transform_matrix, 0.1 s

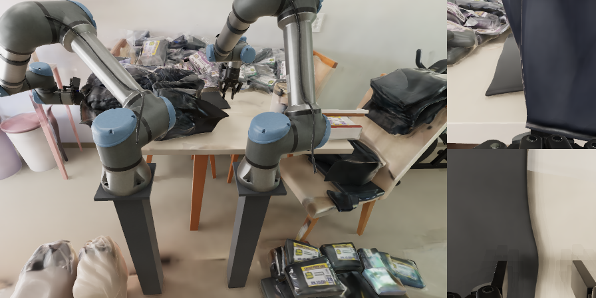R 630 -186 32, -3 10 -99, 22 -97 -11, 47. L 574 419 35, 25 -96 -13, -96 -23 -15, 1. Camera -574 0 574, 79 -12 -60, -10 -99 7
right matrix: 0.974 0.224 -0.031 0.630 0.226 -0.969 0.104 -0.186 -0.006 -0.108 -0.994 0.032; gripper: 0.047
left matrix: -0.119 -0.962 0.245 0.574 -0.159 -0.226 -0.961 0.419 0.980 -0.153 -0.126 0.035; gripper: 0.001

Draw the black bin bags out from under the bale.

right matrix: 0.974 0.225 -0.031 0.630 0.227 -0.968 0.104 -0.187 -0.007 -0.108 -0.994 0.029; gripper: 0.044
left matrix: -0.117 -0.963 0.244 0.574 -0.155 -0.225 -0.962 0.419 0.981 -0.150 -0.123 0.039; gripper: 0.000
